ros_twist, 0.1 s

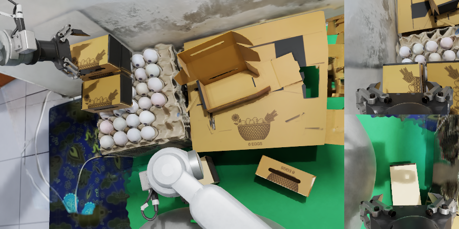R 293 99 174, -6 27 -96, 93 35 4, 97. L 617 336 373, 33 -20 -92, -94 -14 -31, 97. Camera 317 -200 974, 18 40 -90, 9 -92 -39

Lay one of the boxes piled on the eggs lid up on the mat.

right_twist: {linear: {x: -0.032, y: 0.123, z: -0.185}, angular: {x: 0.00, y: 0.12, z: 0.18}}
right_gripper: {position: 0.097}
left_twist: {linear: {x: 0.000, y: 0.000, z: 0.000}, angular: {x: 0.00, y: 0.00, z: 0.00}}
left_gripper: {position: 0.097}
